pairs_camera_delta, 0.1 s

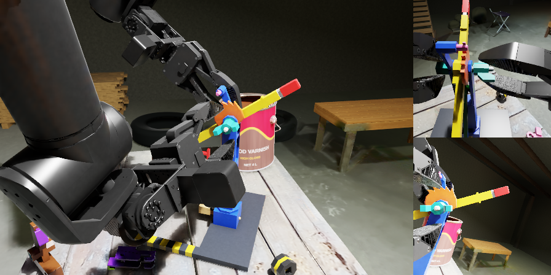R 34 -22 553, 53 -43 74, 32 90 29, 59. L 54 -53 616, 70 71 -2, -61 61 50, 20. Camera 467, 0 -91 -41

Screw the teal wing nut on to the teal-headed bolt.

R: position x=+1 y=+2 z=+0 rotation rx=-0.2 ry=+0.0 rz=+0.0 grip=+1 | L: position x=+0 y=+0 z=+0 grip=-20
